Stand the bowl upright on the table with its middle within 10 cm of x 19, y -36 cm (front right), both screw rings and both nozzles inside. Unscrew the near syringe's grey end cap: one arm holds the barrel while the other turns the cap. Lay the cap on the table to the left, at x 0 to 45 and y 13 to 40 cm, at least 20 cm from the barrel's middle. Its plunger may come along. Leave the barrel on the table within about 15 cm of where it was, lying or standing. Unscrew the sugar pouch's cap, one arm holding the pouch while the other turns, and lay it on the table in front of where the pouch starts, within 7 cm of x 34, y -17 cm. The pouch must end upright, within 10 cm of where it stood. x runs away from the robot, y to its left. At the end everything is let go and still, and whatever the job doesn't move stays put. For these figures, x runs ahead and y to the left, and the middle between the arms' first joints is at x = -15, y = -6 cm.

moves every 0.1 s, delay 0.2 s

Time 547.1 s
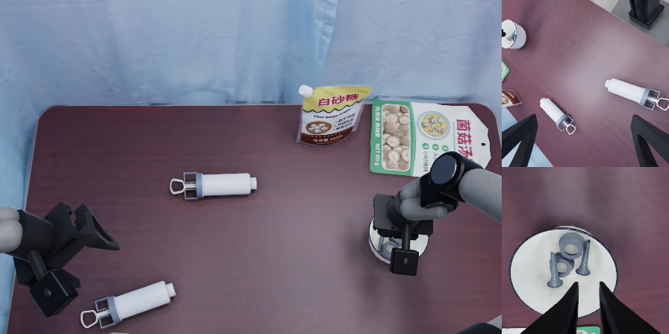C567 R564768327494600493401496516020e596656283 L447707297555583490428541444078e410628233

R435501479493517504508
R436500481493518503510
R435500480492518504507
R435500479493517504511
R434499480493517504508
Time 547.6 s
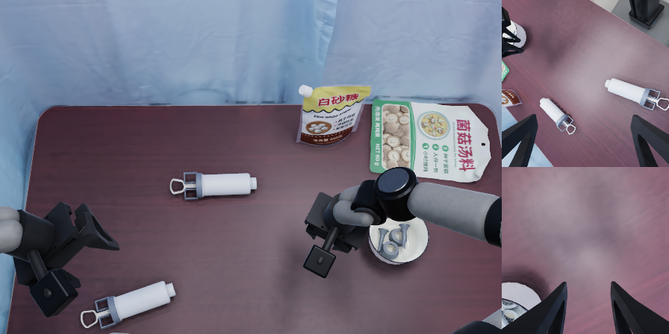C567 R532765321484598488414492550039e593658286 L447707297555583490428541444078e410628233

R432498480493517504510
R433499480493517504507
R432499478492517505511
R431498479493518505508
R430497479493517505511
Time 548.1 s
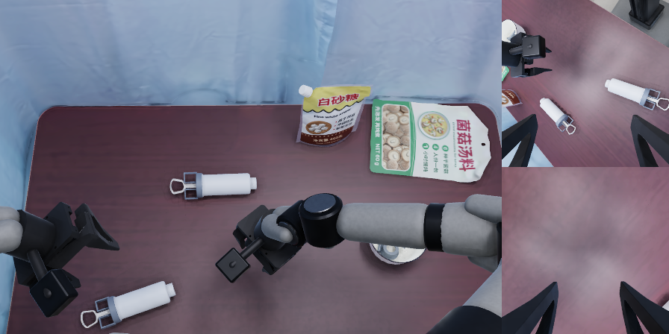C567 R499765314474595485436494576055e584671294 L447707297555583490428541444078e410628233

R429497477493517506507
R436506480494515505508
R444517480494512504505
R463521484495506502500
R479520488497502501500
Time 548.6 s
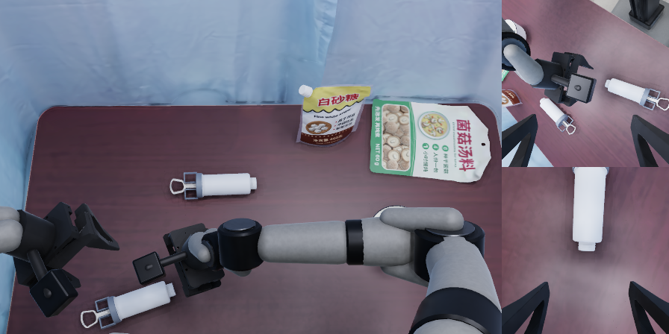C567 R467766306462592487463497593069e566692298 L447707297555583490428541444078e410628233

R493511496
R498504497
R499501497
R499501497
R499500497
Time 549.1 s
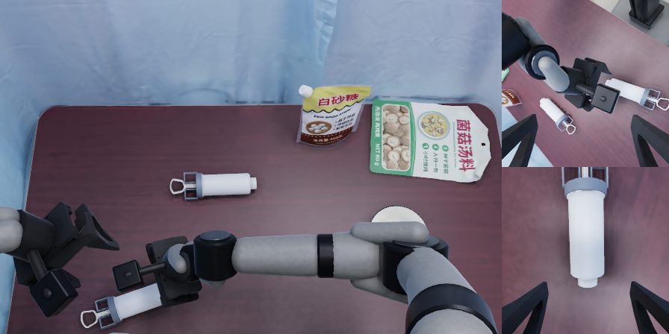C567 R459772304461591486467500594071e558700296 L447707297555583490428541444078e410628233

R499500497
R500501497
R500501497
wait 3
R493513499
R485525497500499500500
R481534492
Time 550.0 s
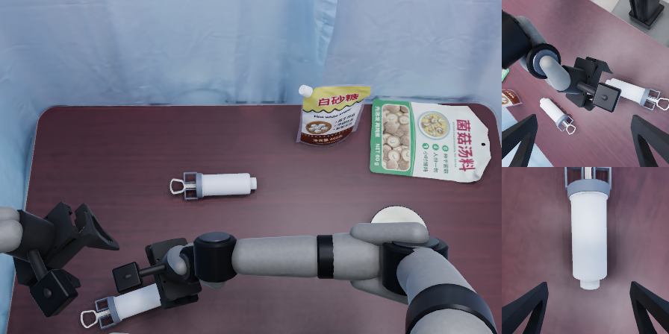C567 R459773303460591486467500594071e557701296 L447707297555583490428541444078e410628233

R478535491
R483527493
R488518494
R492507497500500501489
R497501501501500500489
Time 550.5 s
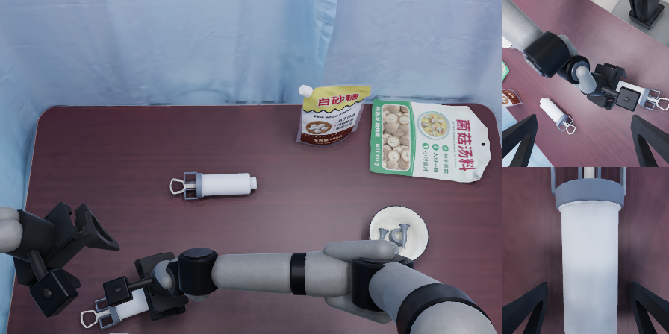C567 R451789300461591485466501594071e548708292 L447707297555583490428541444078e410628233

R499499501500500500494
hold
hold
hold
R500500500500500500460
R500500500500500500460
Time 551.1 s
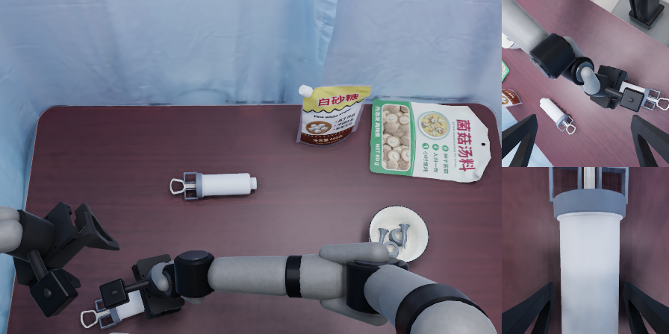C567 R450790300461591485466500594059e546709291 L447707297555583490428541444078e410628233

R500500500500500500460
R500500500500500500460
R500500500500500500460
R500500500500500500460
hold
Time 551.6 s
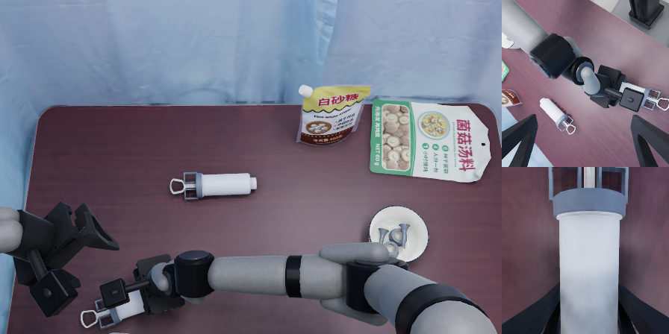C567 R450790300461591485466500594043e546709291 L447707297555583490428541444078e410628233

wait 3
R506490504
R513480507
R531471517499499502490
R546468525498499503490
R560478533498498506490 L508507504509505500500
R562486532496497509490 L517513508517509500500
R566492530495497508490 L530518512525515499500
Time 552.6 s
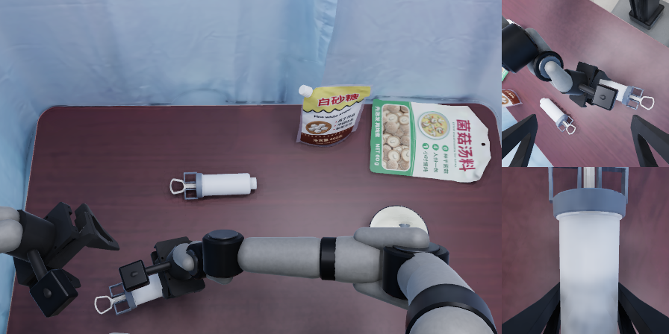C567 R461777306455588482463500593043e561701294 L446707297554583492427542446078e410628233

R565492529495497509490 L536521517532520499500
R562489530495496510490 L539522516534521498500
R563490530494497509490 L539520516533521498500
R563491529494497509490 L538521515532521498500
R561491528495497510490 L538523514532521498500
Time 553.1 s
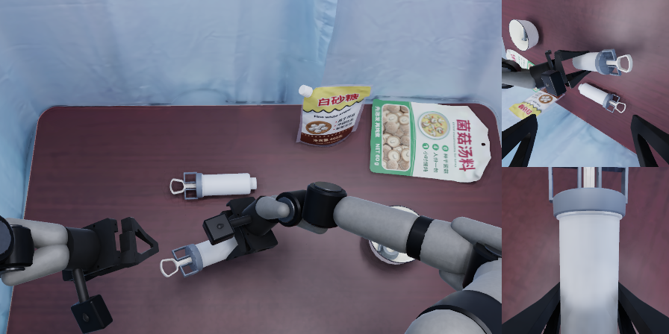C567 R491771322441575471456500590043e584691290 L460719305555582519417556495078e409631235

R556493523494497509490 L540524511531521498500
R553494521494497509490 L540524511532520498500
R538494516496497507490 L540524512532521497500
R523496510497498505490 L537526512531520498500
R504497502499498504490 L540527515522515500500
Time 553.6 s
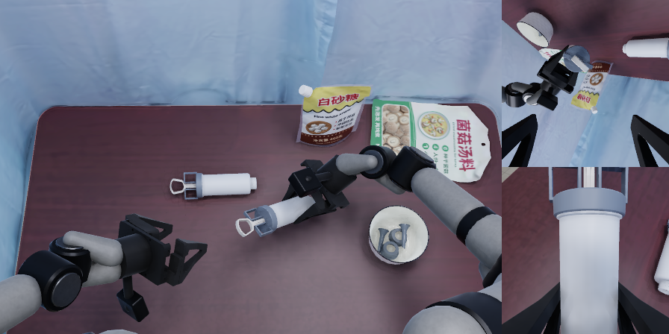C567 R521766337432563461451501587043e590690287 L478730314566562542427538557078e406642247

R498499500 L544530516514511502500e512535548
R498499499 L536521516509507502500e515522541
L528510514507505502500
L514500511504502501500
L503501504
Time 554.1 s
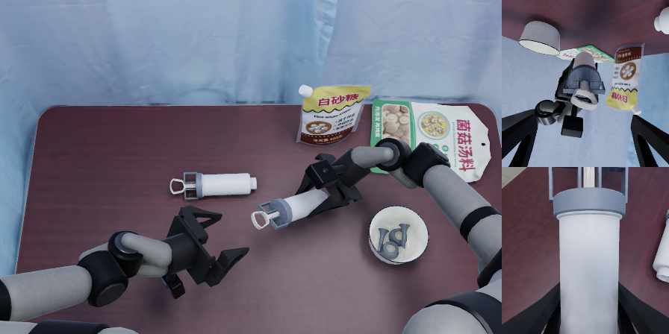C567 R525765339431560459449501586043e589691288 L495744321574552543442516580078e408659266

L500500502
hold
L499501502
hold
L499500502
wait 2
L511505507
L521511513
L533516515
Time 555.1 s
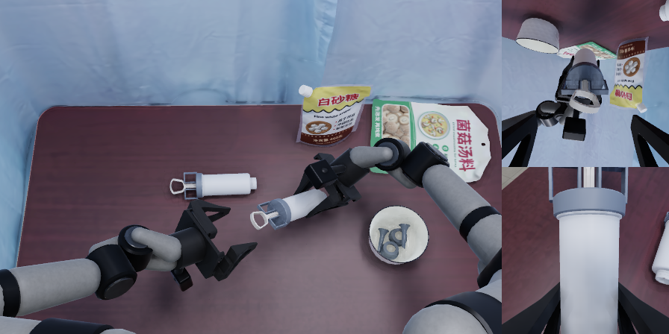C567 R524765339431559459449500586043e589691288 L497745323574551544443513581078e410661270

L537521514e524522533
L530517510e523514528
L524508506
L513501503501501498489
L503502500500500499489
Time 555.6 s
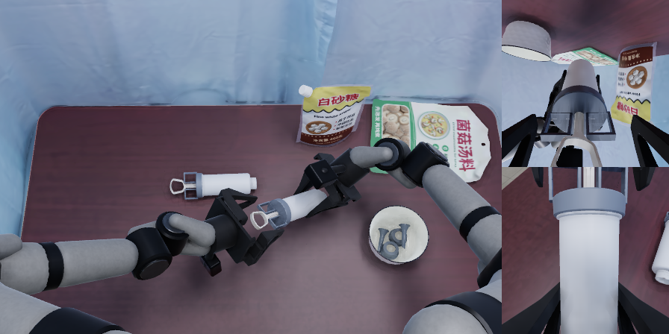C567 R524765339431559459449500586043e589691288 L510753331573552544443513581078e417669281

L501499499500500499495
hold
hold
hold
L501499499500500499460
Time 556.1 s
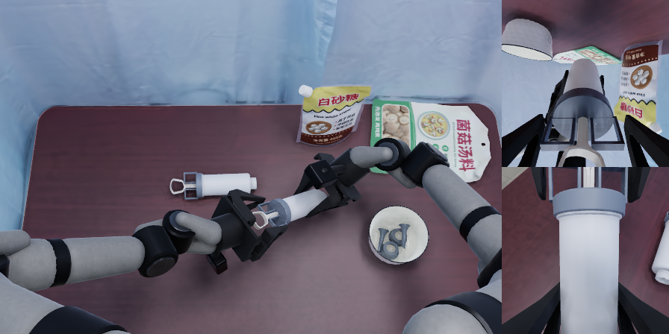C567 R524765339431559459449500586043e589691288 L512753332574551544443513581067e419670283

L501500499500500499460
L500501499500500500460
L500501499500500500460
L500501499500500500460
hold
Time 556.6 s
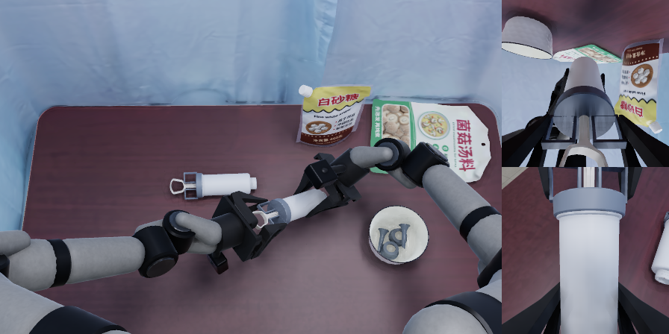C567 R524765339431559459449500586043e589691288 L512753332574551544443513581056e419671283

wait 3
L500500500493495496490
L500500500486491492490
L499500500474483486490
L499500500466478481490
L499500499464476479490
L499500499464476479490
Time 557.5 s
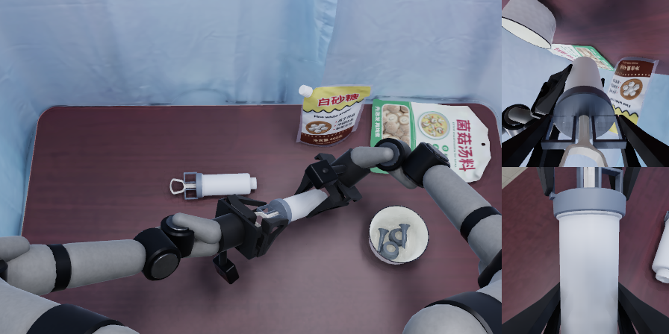C567 R525765339431559459450500586043e589691288 L513753332574551544434543561056e417674281

L499500499464477479490
L499500499464477479490
L499500498464477479490
L499499498464476478490
L499499497464476478490
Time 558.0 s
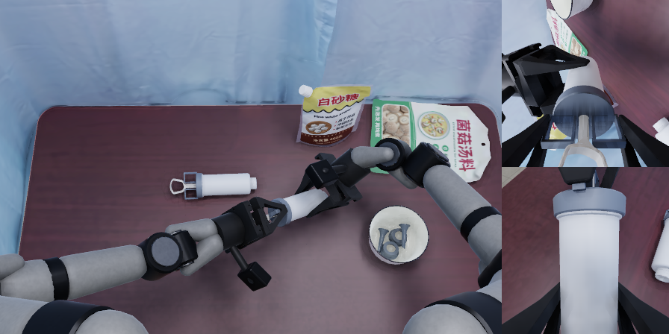C567 R525765339431560460450500586043e589691288 L513753332574551544449585487056e414680276

L498498497464477479490
L498498497464477479490
L499497498464476479490
L500498498464476479490
L500498498465476479490
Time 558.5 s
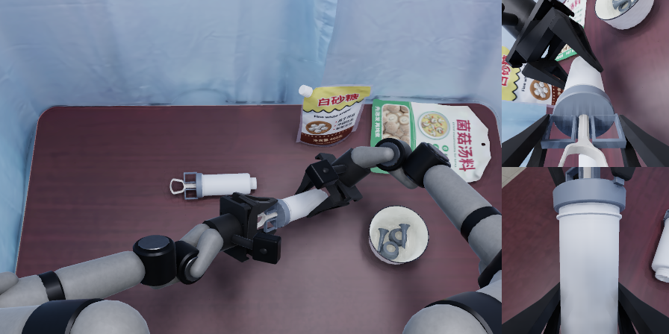C567 R525765339431560460450500586043e589691288 L512753331575551543503562422056e412686271

L500498498472481483490
L501498499479485487490
L497495498489492493490
L494493496497498498490
L492492496
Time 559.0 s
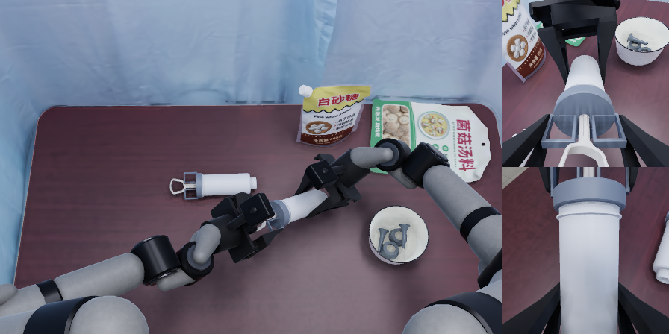C567 R525765338431559459449500586043e589691288 L511753331575551543544510411056e411689267

L492491497
L495493499
L499495500
L501496500
L501496500
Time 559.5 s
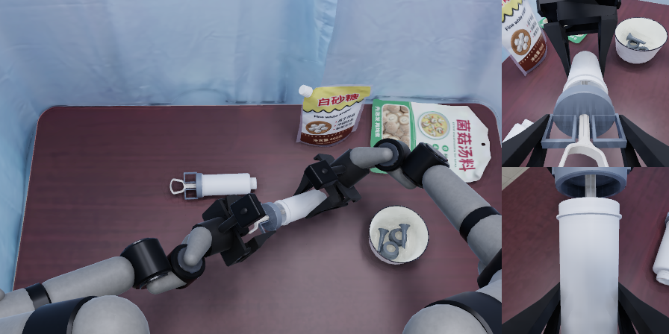C567 R524765338431559459449500586043e589691288 L508751329574551543546508411056e409686265

L501496500
L501496500
L501497500
L501497500
L501498500
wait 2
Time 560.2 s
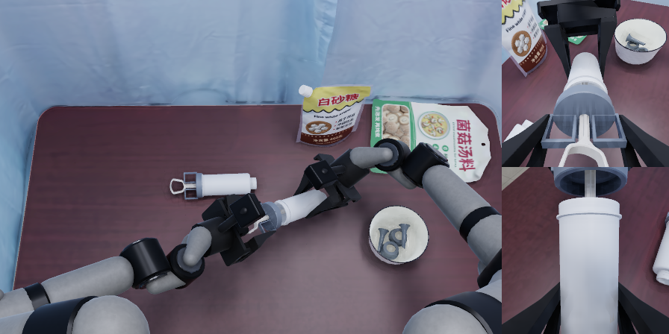C567 R524765338431559459449500586043e588692288 L508750329575551543545508411056e408684265

hold
R509506505 L492493495
R517512510 L483487490
R520515510 L472483484
R514514506 L465482481
R505508503 L454489486501496500490
R499503499e493498506 L445497494502493499490
R487501492501499498490e503490501 L438514502502488497490
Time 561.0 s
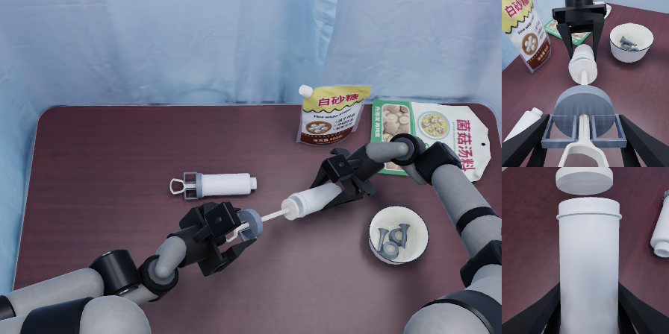C567 R533769344430560460450500587043e585694290 L497741323576548545546509412056e403672259

R479501488502501496490 L434527509502484496490
R464500480505501493490 L434532512502483495490
R456504472506502490490 L437526515504484494490
R452506466507501489490 L436526516504484495490
R452505468507501488490 L439527514503484494490
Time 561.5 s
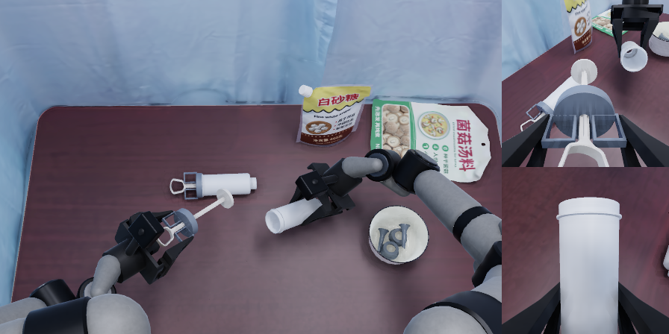C567 R520772335435566462451501587043e587690289 L467748325568538563566508425056e401665253

R450504469507501489490 L441526513504484493490
R449504469507502489490 L442526512504485493490
R443503466507501490490 L444530511503485493490
R442503466507500490490 L445533512504484493490
R445508469507500490490 L463543507502490495490
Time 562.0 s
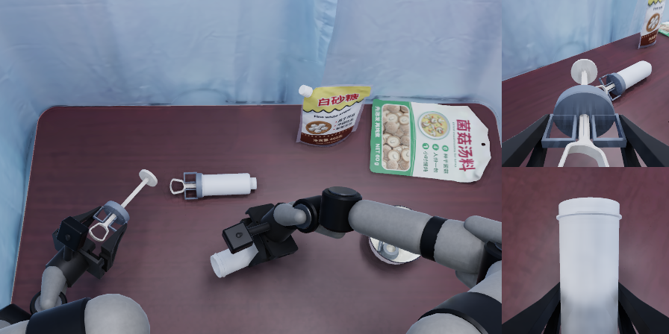C567 R495777316450582472455502589043e584688290 L435759333549524583586504448056e402678253

R447512469507500491490 L481552502500496498490
R465520479503500496490 L496544499
R484526489 L502532498
R501526501 L503521499
R500516501 L499517501
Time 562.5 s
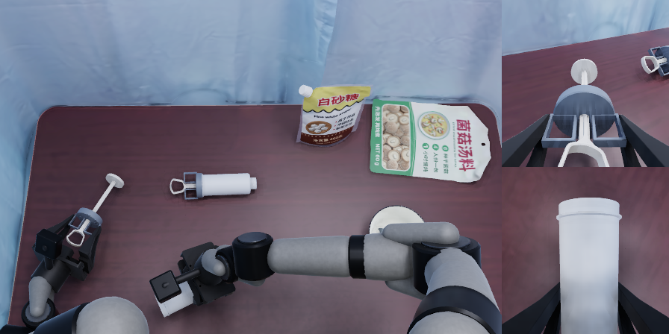C567 R473784302462590480455501589043e567697295 L421779336540520590591500460056e409699252

R495505498 L500510500
R496501499 L500506498
L499503498
L498503498
L498503499
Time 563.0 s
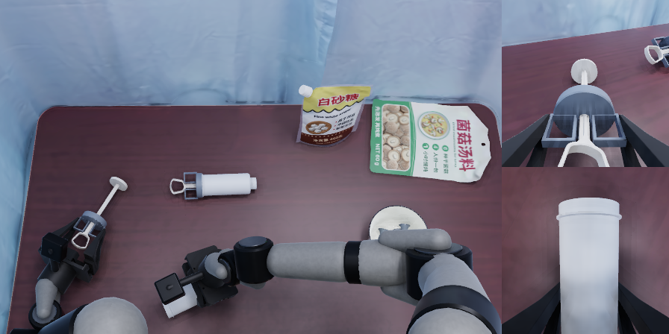C567 R474790303463591480456501590043e566700293 L421783337539519590592500460056e412705252

L498503499
L499503498
L500502498
L500502498
L499502498
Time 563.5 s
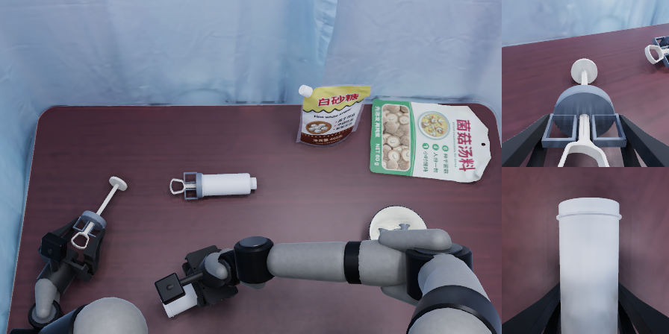C567 R474790303463591481455501590043e566700293 L421784337540519590592501460056e413705252

L500502499
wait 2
R499499500500500500522 L499501499499500500522
R500500500500500500522 L500501499499500500522
R500500500500500500520 L500500500500499500519
L500498502
L501498502
L500498502
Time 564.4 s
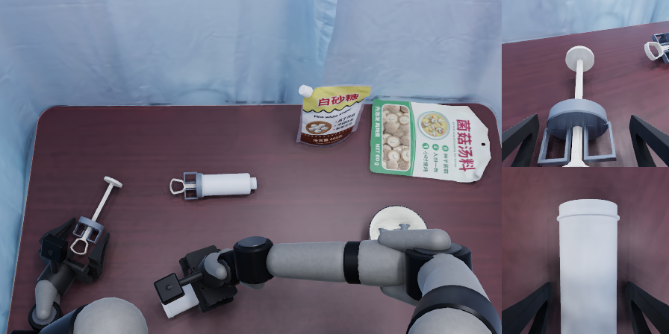C567 R474790303462591481455501589063e566700293 L421784336539520590592500460076e413705252

L500498501
R506488503 L500485501
R511476506 L501471500
R528465519502503500500 L504452504503503503500
R543461530502506500500 L506440507505504506500
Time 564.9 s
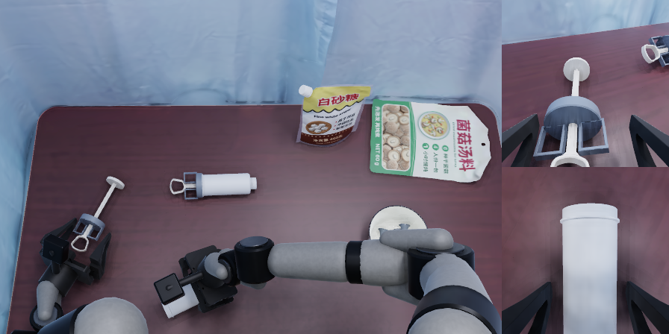C567 R474787303461590481455500589063e568698293 L422782335540520590592499460076e411702252

R554466538503510500500 L520445509513513517500
R556470540504510501500 L530457510520521527500
R555472537503510502500 L537464511523523528493
R554472538503511502500 L540465513523523528493
R553470539504511502500 L542463516524523528493
